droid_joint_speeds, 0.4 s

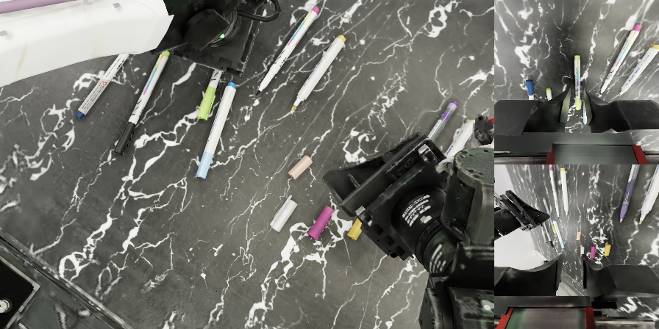R joints 31 99 62 -13 -19 46, 323 -22 98, 37 59 -72, -2 -77 -64, 38. L joints -18 113 77 -37 -13 -33, 383 193 32, 34 11 -93, 29 -96 -1, 25. Camera 178 -4 760, 15 12 -98, 58 -82 -2

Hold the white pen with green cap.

[0.01, 0.00, 0.00, 0.00, -0.01, 0.01, 0.58, 0.00, -0.01, -0.01, 0.01, -0.01, -0.01, 0.72]
